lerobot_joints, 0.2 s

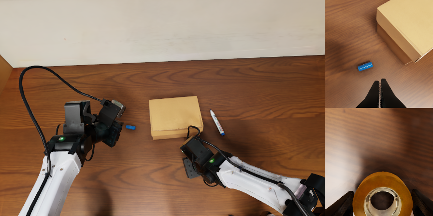R joints 40 89 39 -23 7 24, 237 -81 17, 30 8 -95, 28 -96 1, 55. L joints -1 75 53 -31 26 25, 340 177 169, 55 -42 -72, -59 -81 3, 0. Camera 43 31 792, 50 0 -87, -4 -100 -2
{"right_j1.pos": 40.5, "right_j2.pos": 88.7, "right_j3.pos": 38.9, "right_j4.pos": -23.1, "right_j5.pos": 7.4, "right_j6.pos": 24.0, "right_grip.pos": 59, "left_j1.pos": -0.8, "left_j2.pos": 75.0, "left_j3.pos": 52.6, "left_j4.pos": -30.9, "left_j5.pos": 25.9, "left_j6.pos": 25.3, "left_grip.pos": 0}

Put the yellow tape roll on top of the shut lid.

{"right_j1.pos": 39.7, "right_j2.pos": 85.5, "right_j3.pos": 49.1, "right_j4.pos": -35.8, "right_j5.pos": 7.7, "right_j6.pos": 24.2, "right_grip.pos": 32, "left_j1.pos": -0.8, "left_j2.pos": 75.0, "left_j3.pos": 52.6, "left_j4.pos": -30.9, "left_j5.pos": 25.9, "left_j6.pos": 25.3, "left_grip.pos": 0}
